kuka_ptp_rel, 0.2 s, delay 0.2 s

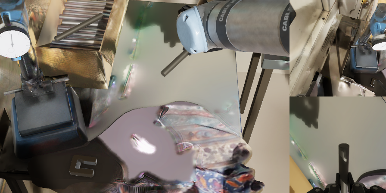R joints -81 -100 -119 -38 103 68, 543 -292 126, 19 25 -95, -81 -50 -30, 14. L joints -76 -54 -112 -76 83 11, 373 223 428, 47 -2 -88, 0 -100 2, 88. Camera -129 20 867, 60 -18 -78, -29 -96 0

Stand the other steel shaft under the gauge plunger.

R: PTP_REL {A1 5.65, A2 1.28, A3 -4.29, A4 10.37, A5 -2.51, A6 -5.37}
R: GRIP(0.0)
